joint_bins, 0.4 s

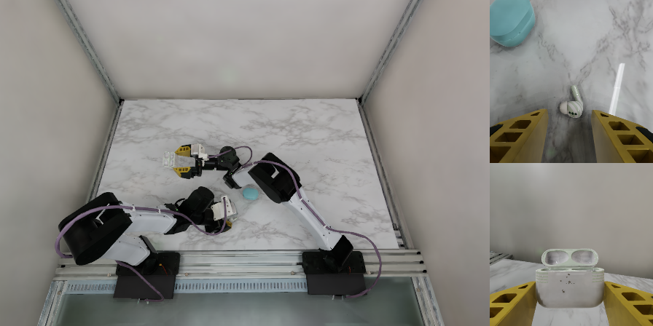R joints 48 151 92 76 -46 3, 327 231 132, -7 98 20, 99 4 15, 59. L joints -49 80 17 14 15 19, 154 48 18, 19 -65 -73, -96 -28 0, 40. Camera -167 -6 951, 51 -1 -86, -1 -100 1

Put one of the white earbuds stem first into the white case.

128 128 127 127 128 127 146 126 138 127 140 126 127 111
